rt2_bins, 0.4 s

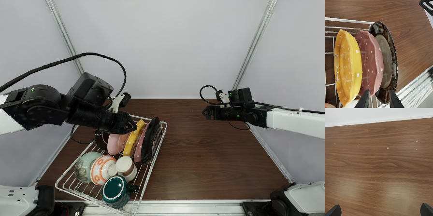R 382 -258 162, 73 28 -62, 18 -96 -22, 93. L 201 117 256, 40 -54 -74, -39 -83 40, 24. Camera -87 6 582, 77 0 -63, 0 -100 0

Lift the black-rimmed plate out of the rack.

0 128 128 128 128 128 128 0 123 121 125 125 131 124 190
